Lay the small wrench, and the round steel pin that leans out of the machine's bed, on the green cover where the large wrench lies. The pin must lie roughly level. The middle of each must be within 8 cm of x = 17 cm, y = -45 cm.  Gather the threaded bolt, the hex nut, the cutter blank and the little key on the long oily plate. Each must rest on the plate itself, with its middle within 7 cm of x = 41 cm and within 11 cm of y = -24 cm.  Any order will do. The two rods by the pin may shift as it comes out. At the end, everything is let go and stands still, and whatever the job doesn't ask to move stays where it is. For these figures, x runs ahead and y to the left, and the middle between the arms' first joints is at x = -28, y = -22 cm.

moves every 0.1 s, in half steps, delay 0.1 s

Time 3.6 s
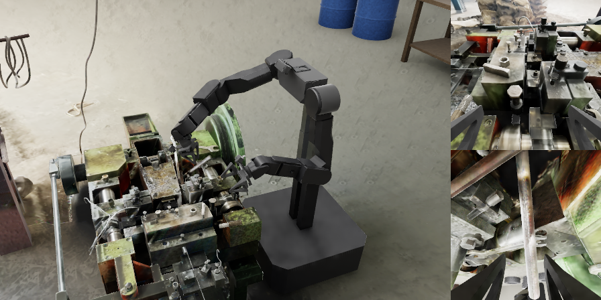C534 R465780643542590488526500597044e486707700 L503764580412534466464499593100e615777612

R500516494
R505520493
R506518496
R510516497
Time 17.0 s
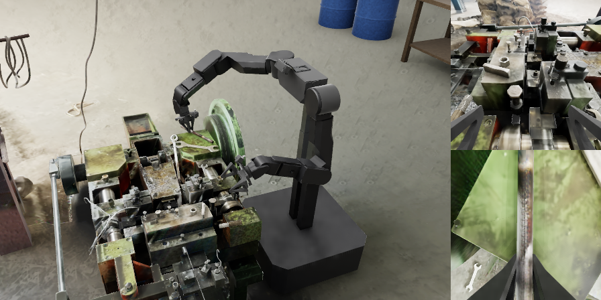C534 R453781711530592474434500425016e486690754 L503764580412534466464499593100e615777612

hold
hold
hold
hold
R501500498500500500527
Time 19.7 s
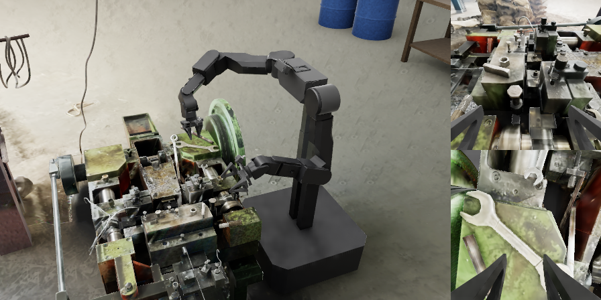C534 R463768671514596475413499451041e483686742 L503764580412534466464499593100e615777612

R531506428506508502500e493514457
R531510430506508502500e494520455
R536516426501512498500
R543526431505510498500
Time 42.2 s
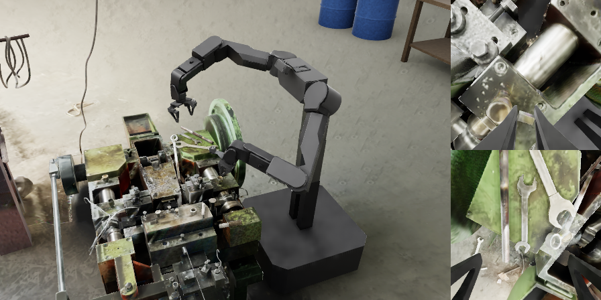C534 R447754701513598489436500423099e486668746 L499782620466593516542500591020e576743563

L503476514502506505490
L504476517502506505490
L502480511502504505490
L502488507
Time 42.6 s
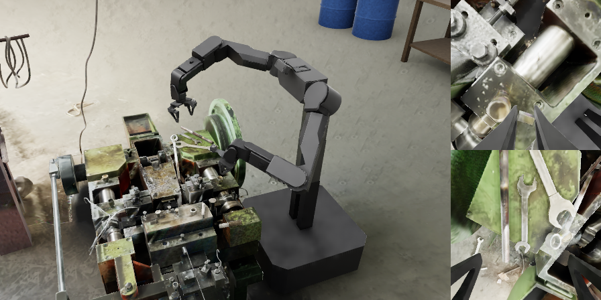C534 R447754701513598489436500423099e486668746 L499780622465592517544500590020e576742563

L501496503
hold
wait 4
L481478493
L460456487501496498490
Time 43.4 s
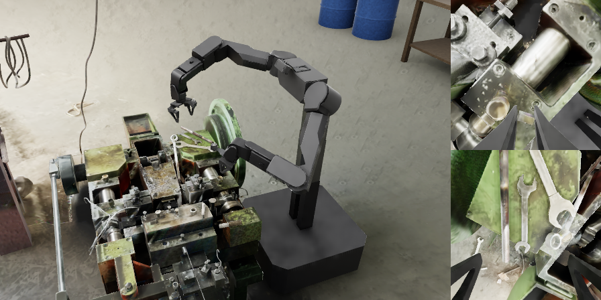C534 R447754701513598489436500423099e486668746 L500778622466592519545499589020e574740562

L434438477497492501490
L422436479501490503490e438448496
L424450480502488501490e439444496
L430460469496490500490
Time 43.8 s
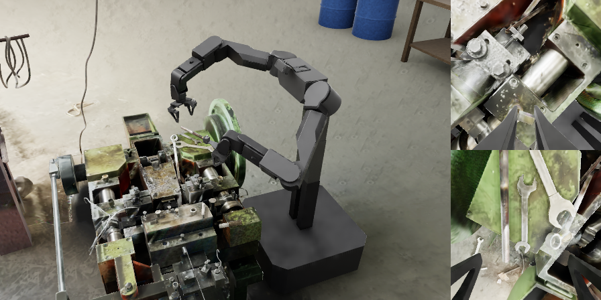C534 R447754701513598489436500423099e486668746 L487764618462591517541500591020e566733562

L436478478499490497490
L432482481499490497490
L427482479501490498490e449452511
L424486475501490498490e449446511
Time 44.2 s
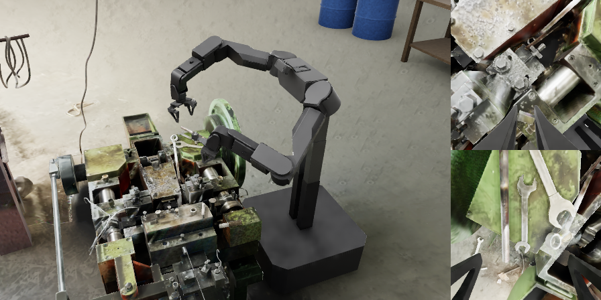C534 R447754701513598489436500423099e486668746 L476758616462591517537498593020e558725563

L424500465495488496490
L424514474500488496490
L427528479501490496490
L426530474501488496490
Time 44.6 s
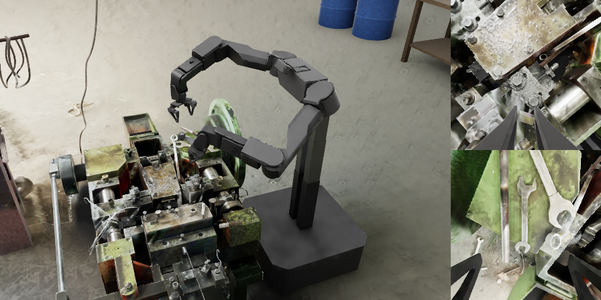C534 R447754701513598489436500423099e486668746 L462757611460591513532500595020e549718566

L430536469500486496490e454480536
L431540472500488496490e452480542
L436544472498490495490
L436548472500488496490
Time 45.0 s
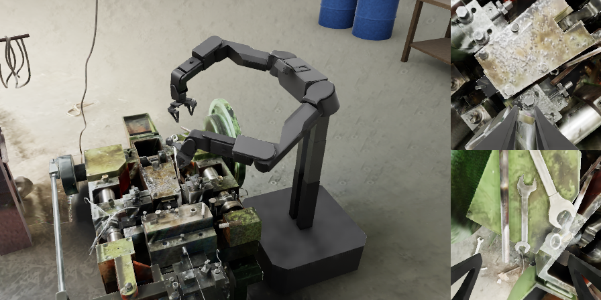C534 R447754701513598489436500423099e486668746 L448762606460591511527500596020e541715573

L440552473500488496490
L442554472498486493490
L447560471498486493490
L455562472498488495490
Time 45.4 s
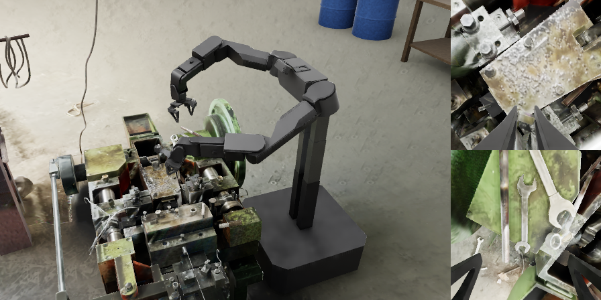C534 R447754701513598489436500423099e486668746 L436770604459590511523499597020e532712584

L478550473497490492490
L504552474497490492490
L513548483497494497490
L518552492498498495490
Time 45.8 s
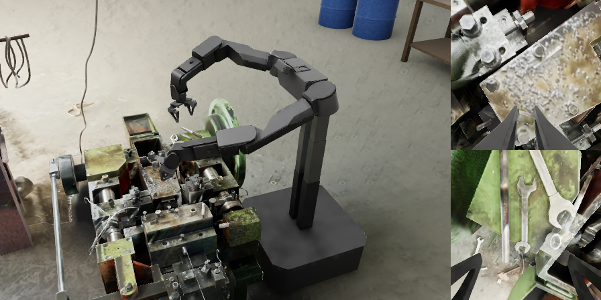C534 R447754701513598489436500423099e486668746 L432775602458590509519499598020e527710593

L520554497498498495490
L524556494498496493490
L523548502500500494490
L518540504
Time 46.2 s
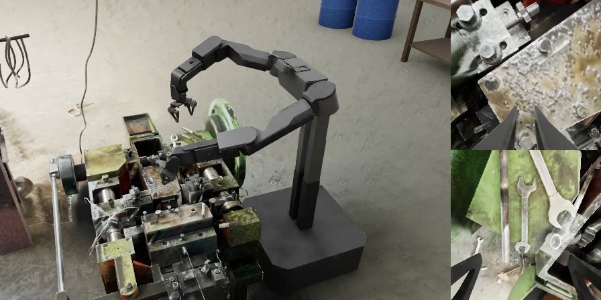C534 R447754701513598489436500423099e486668746 L433781601459591509518499598020e527712593

L516536502
L520540499
L522542500
L520538499
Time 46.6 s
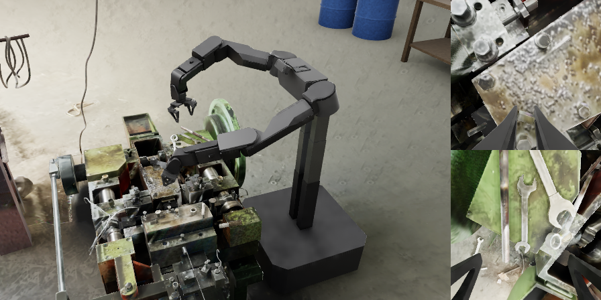C534 R447754701513598489436500423099e486668746 L434783602459591509519499598020e527713593

L515530493
L512524496
L512522496
L511520498
L511522498
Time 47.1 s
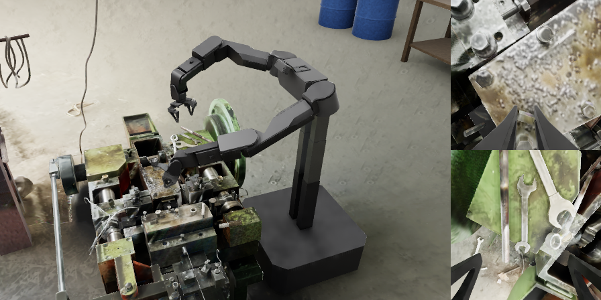C534 R447754701513598489436500423099e486668746 L435785601459591508518499598020e528714593

L511520500
L506512500
L503504503
hold
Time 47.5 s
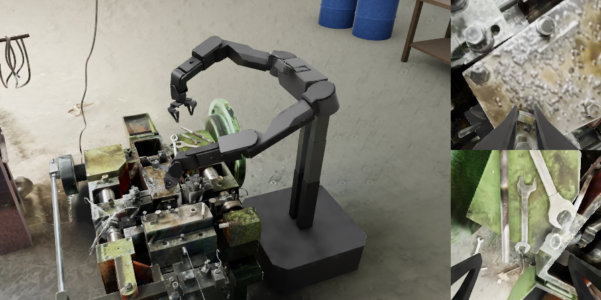C534 R447754701513598489436500423099e486668746 L436787601461592509519499598020e528715593

hold
L501502498498498499527
L501502498498498499527
L501502503500500500524
L501502503500500500505
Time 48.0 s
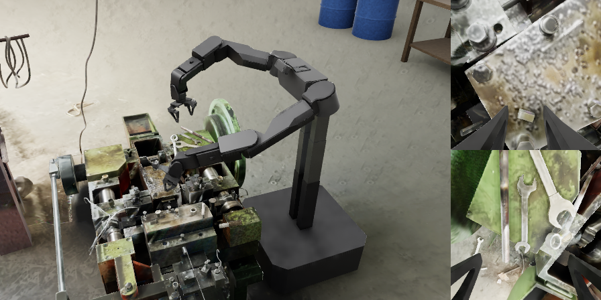C534 R447754701513598489436500423099e486668746 L436787601461592507517500598045e528715593

hold
hold
L497496501
L497476501
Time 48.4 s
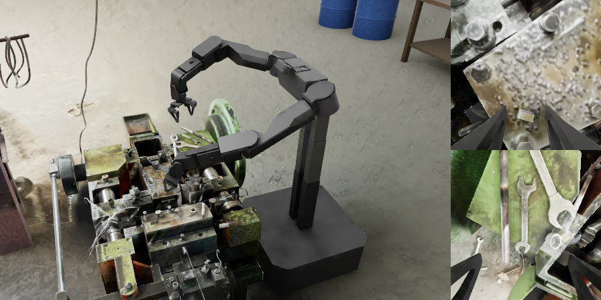C534 R447754701513598489436500423099e486668746 L437788601461592507517500598045e529716592

L497458501
L499434491502496505500
L501424479502488507500
L506428466504478512489
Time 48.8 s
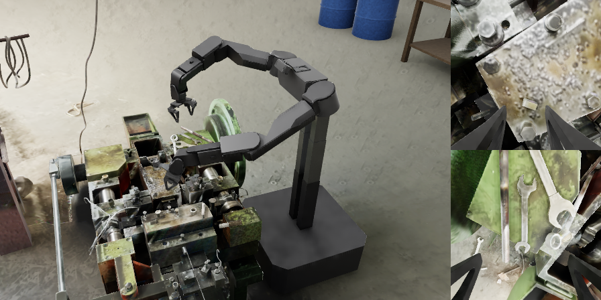C534 R447754701513598489436500423099e486668746 L439780597462593503512502599045e532716586

L511440459504470512489
L520460458504468512494
L525476456505466510500
L528480455503466510500
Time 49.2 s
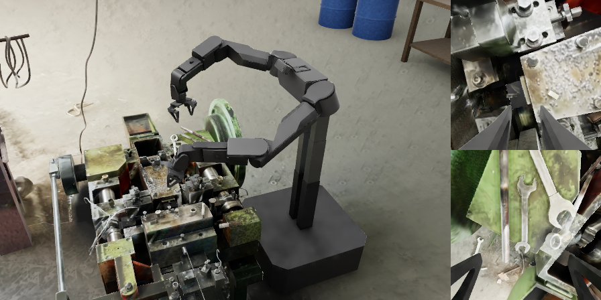C534 R447754701513598489436500423099e486668746 L442772586456590493486501599034e539717577

L527476452500464511500
L528474453500464511500e531526480
L530476456498466510500e530528483
L533480459500464511500
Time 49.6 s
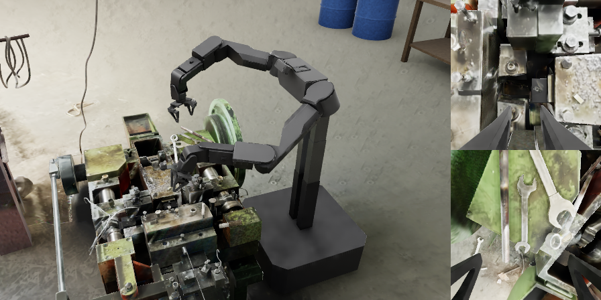C534 R447754701513598489436500423099e486668746 L449768575455587478459501591034e545721572

L534478455498464510500
L536476456498464510500
L538476455496462509500
L543482459497464507500
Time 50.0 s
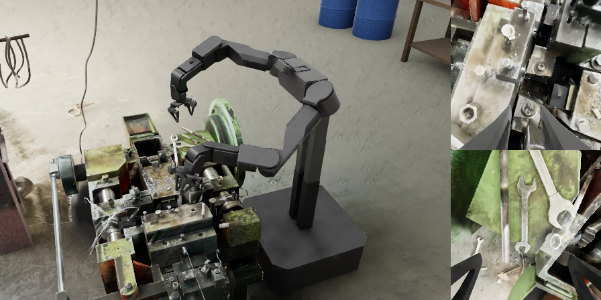C534 R447754701513598489436500423099e486668746 L457764565458583463435501576034e548724570

L545484461495464507500
L547488460495462507500
L546490462495464507500
L550496463494464504500
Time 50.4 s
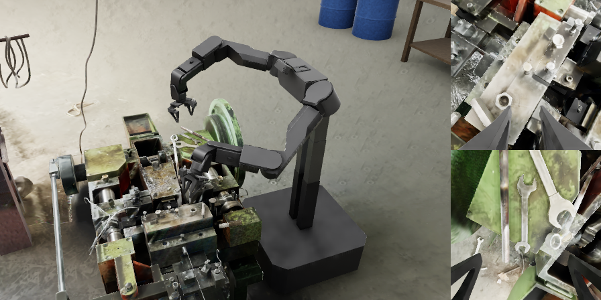C534 R447754701513598489436500423099e486668746 L466762556466580450416499554034e551725568

L552500464493464502500
L531504480496480500500e506512500
L523508483496484500500e507518505
L530520483499478502500
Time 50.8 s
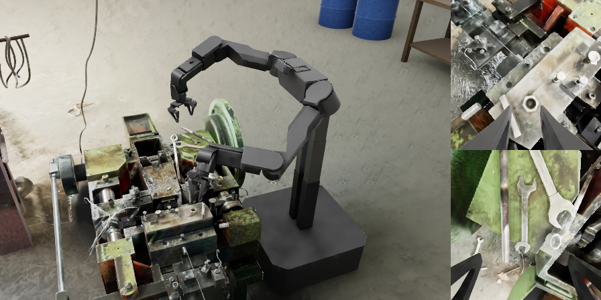C534 R447754701513598489436500423099e486668746 L474761551475577441408500538034e552726567

L527518485497480501500
L520514486498484499500
L515518489500488500500
L510520491501492498500
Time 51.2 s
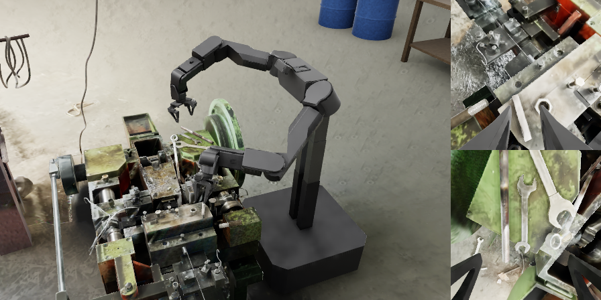C534 R447754701513598489436500423099e486668746 L478763548480575437404499529034e553728568

L508526497501494498500
L505522498501494498500e501530520
L504522501503494499500e503532520
L507530503507494498500
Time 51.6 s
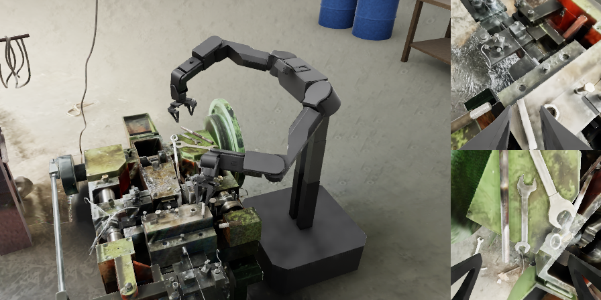C534 R447754701513598489436500423099e486668746 L480766547482574435403499526034e554731569

L504522500503496499500
L503512499
L499510504
L498508506
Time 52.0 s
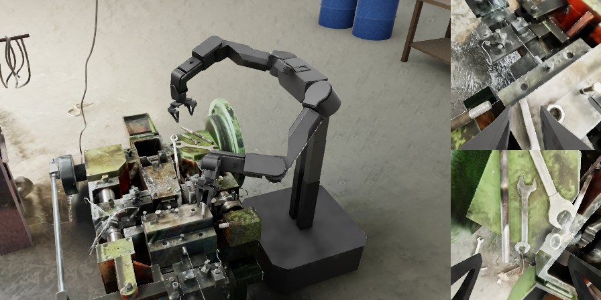C534 R447754701513598489436500423099e486668746 L480767547482574435403499525034e555734571

L499508504
L499508504
L499506502
L499504502
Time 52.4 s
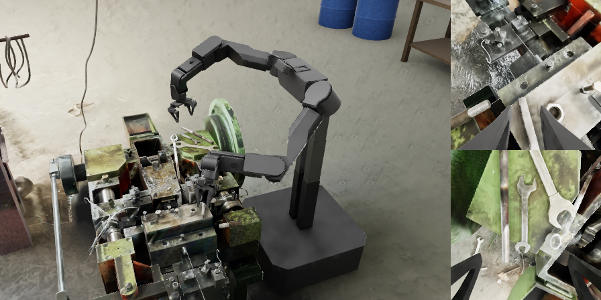C534 R447754701513598489436500423099e486668746 L480768547483575436403499524034e554734571

hold
hold
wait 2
L501508498
L501516496
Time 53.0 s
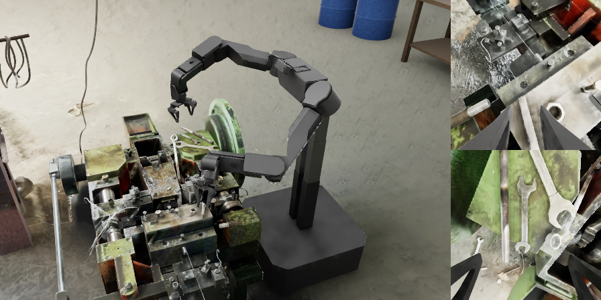C534 R447754701513598489436500423099e486668746 L480768547483575436403499524034e554735572

L504528500
L506530502
L505526504e505534526
L502520501e505534526
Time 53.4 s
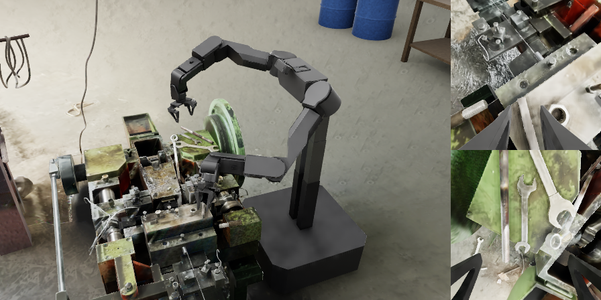C534 R447754701513598489436500423099e486668746 L480772547482574435403499525034e555738574

L505524504
L504520501
L503516497
L502516501e503522520
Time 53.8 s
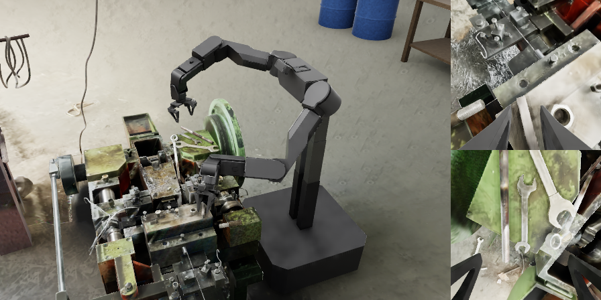C534 R447754701513598489436500423099e486668746 L480775547483575436403498524034e556743577

L503512503e504520519
L505510504
hold
L501498496
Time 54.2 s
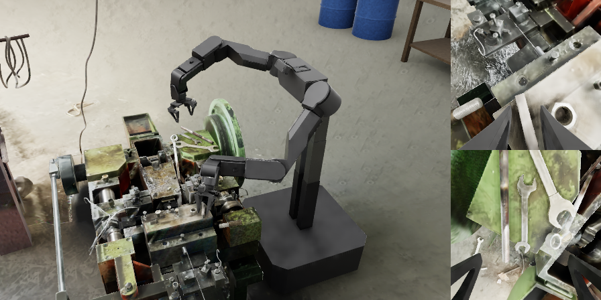C534 R447754701513598489436500423099e486668746 L480777548483575436403498524034e556745580

L501498496
L503500497
L501500496
L501500496
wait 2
L503500499500498500467
L503500499500498500467
L501500498500500500480
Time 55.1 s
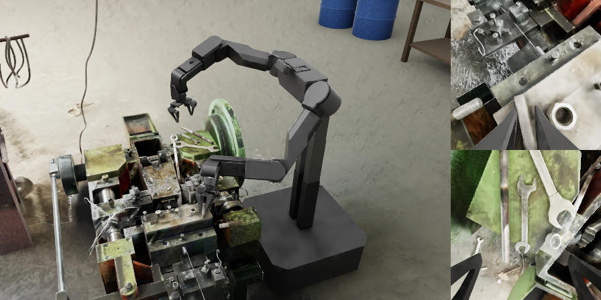C534 R447754701513598489436500423099e486668746 L480777547483575436403499524011e556745580

L500500500500500500491
L500500500500500500491
L500500500500500500491
L500488500
L500476500
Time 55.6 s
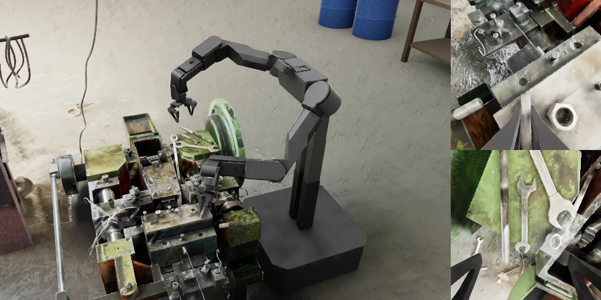C534 R447754701513598489436500423099e486668746 L480777548484576437403499524011e556744578

L497442497
L496412494
L487420489493504506491e494470476
L478440492492506510491e493490495
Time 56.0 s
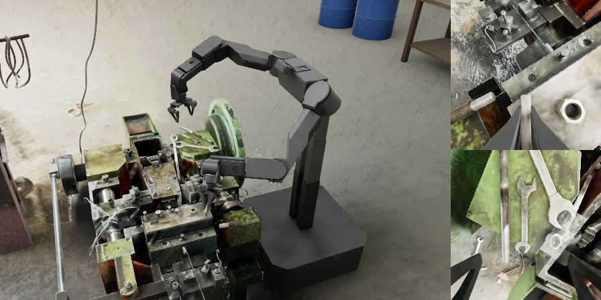C534 R447754701513598489436500423099e486668746 L483769545487575435403503522011e556740575

L485482511503502508491
L485490518
L485488516
L487488512
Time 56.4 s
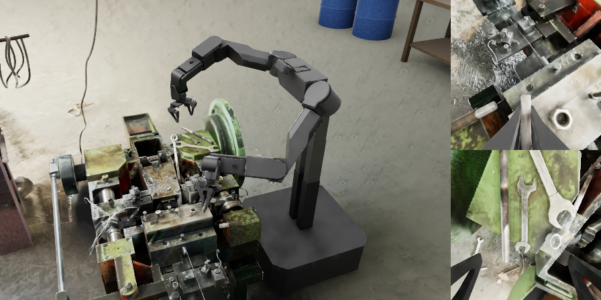C534 R447754701513598489436500423099e486668746 L482767545486576436402501522011e556740574

L489490511
L493494508
L496496505
L497496501
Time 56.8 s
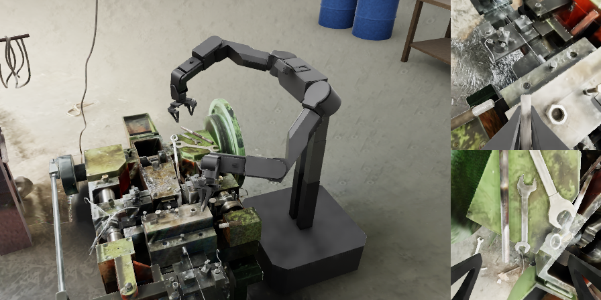C534 R447754701513598489436500423099e486668746 L481767547485576437403499523011e556740575

hold
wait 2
L484490509500508500491
L468482518500514500491
L450470530499520502491
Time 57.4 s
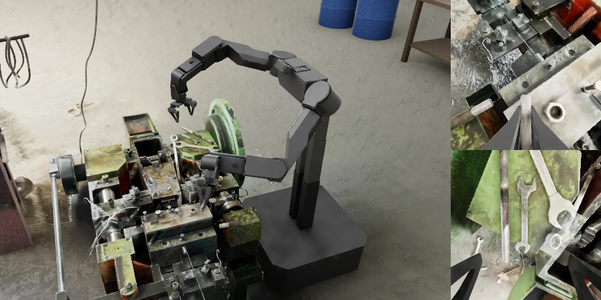C534 R447754701513598489436500423099e486668746 L479766548483576437404501527011e555739575

L440464539499526502491
L440468541499526502491
L442472540499526502491e477496521
L443476543499526502491e477496521
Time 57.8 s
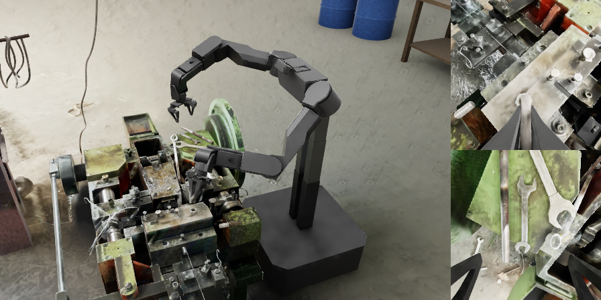C534 R447754701513598489436500423099e486668746 L468761556471576442411501546011e551737578

L445482543501526503491
L447484540501526503491
L449486539499526502491
L450492543500526500491
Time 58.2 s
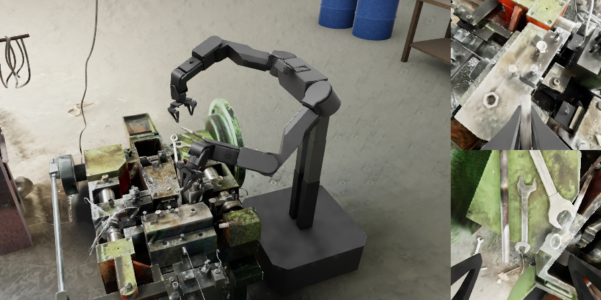C534 R447754701513598489436500423099e486668746 L457758566458575449423500564011e547737581

L451498544501526498491
L453502544501526498491
L458510544501524498491
L462518545501524498491
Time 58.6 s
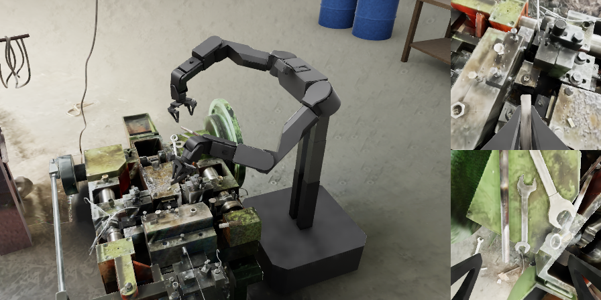C534 R447754701513598489436500423099e486668746 L447757577447575459438499579011e544736585

L463520546501526498491
L465522547499526497491
L468522546499524497491
L470528551499524497491
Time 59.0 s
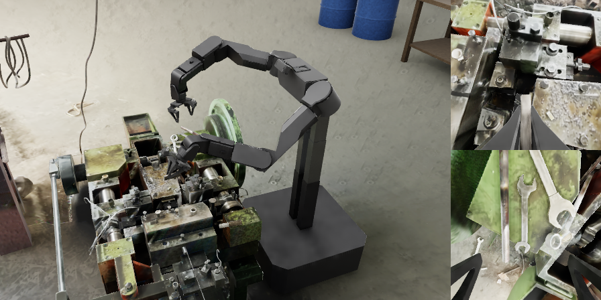C534 R447754701513598489436500423099e486668746 L439761589440574471455499590011e542736588

L471528553499526497491
L474530552500526496491
L477530549500524496491
L476526551499524497491
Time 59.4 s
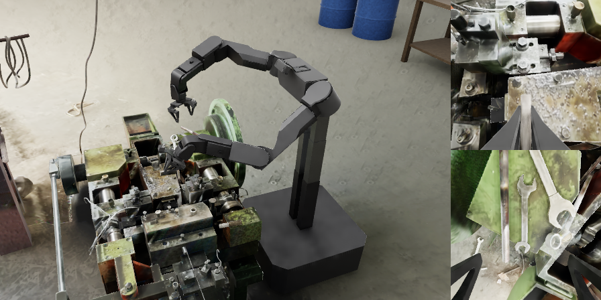C534 R447754701513598489436500423099e486668746 L434765601435574484475499597011e539736592

L478526554499524497491
L481526555499524497491
L481524555499524497491
L483524556500524496491
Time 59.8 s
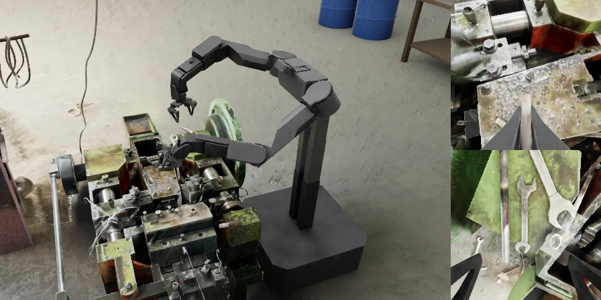C534 R447754701513598489436500423099e486668746 L430769615433574497495499600011e536734596

L483522556500524496491
L485522556499524497491
L486524555499524497491
L488530553499522497491
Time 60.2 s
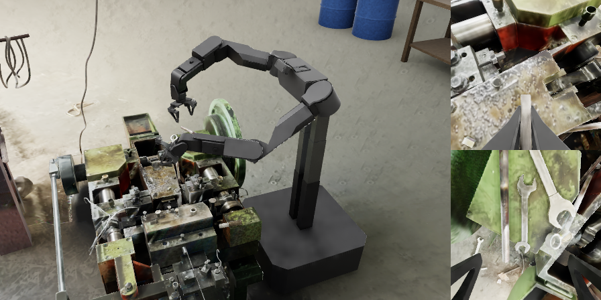C534 R447754701513598489436500423099e486668746 L427771629433574511515499599011e533732600

L491530548497520497491
L496526526498512495491
L504534501
L509538486
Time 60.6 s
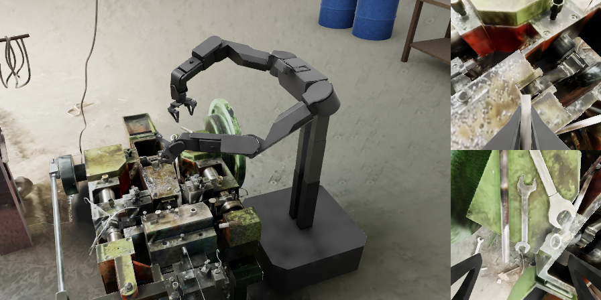C534 R447754701513598489436500423099e486668746 L425775637435574518525500597011e530730604

L516546487
L518548487
L519550488
L516544487
